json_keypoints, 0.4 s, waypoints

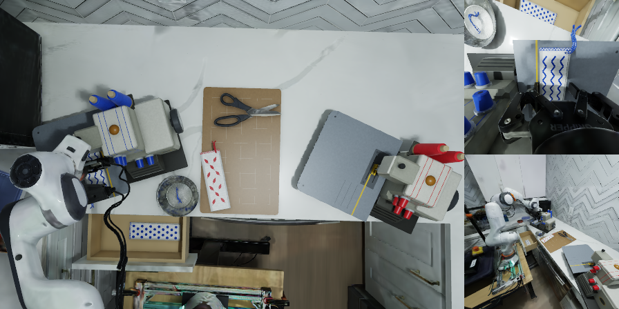R 495 359 98, 0 0 -100, -35 94 0, 79. Camera 536 -60 1147, 3 0 -100, 7 -100 0
{"arm": {"points": [494.3, 358.8, 218.3, 512.0, 313.2, 98.1, 477.2, 405.5, 98.4]}}

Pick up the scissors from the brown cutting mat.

{"arm": {"points": [491.9, 356.6, 265.0, 509.5, 311.4, 144.9, 475.2, 402.7, 145.1]}}
